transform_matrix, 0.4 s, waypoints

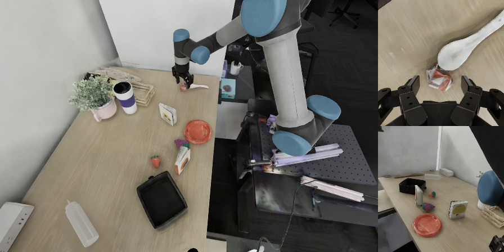R 561 -311 42, 0 1 -100, -85 53 1, 66. Camera 427 506 766, 7 -58 -81, -99 -12 0
matrix: -0.535 -0.845 -0.005 0.561 -0.845 0.535 0.008 -0.311 -0.004 0.008 -1.000 0.042; gripper: 0.066

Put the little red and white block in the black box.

matrix: -0.535 -0.845 -0.003 0.562 -0.845 0.535 0.006 -0.310 -0.003 0.006 -1.000 0.023
